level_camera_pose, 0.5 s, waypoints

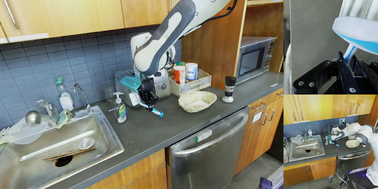R -3 382 653, 3 100 3, -56 -1 83, 18. Camera 479, -5 42 91, 99 11 0
R499595413503600503444499583018

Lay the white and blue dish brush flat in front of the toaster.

R502606415540587529440500580000
